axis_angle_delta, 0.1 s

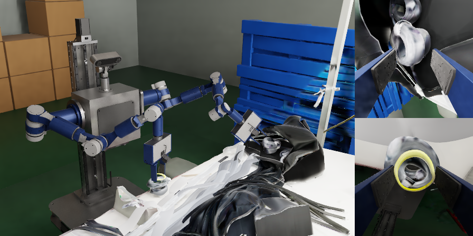R 497 -29 87, 0 -1 -100, 32 -95 1, 59. L 576 604 103, 23 71 -67, -20 -64 -74, 50. Base. Camera 1602 -919 869, -70 63 -34, 67 74 0

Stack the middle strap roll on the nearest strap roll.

right position: -0.1 0.0 -0.2; rotation: -0.19 0.97 -0.13 0.1; gripper: 5.3
left position: 0.0 0.0 0.0
base: 0.0 0.0 0.0
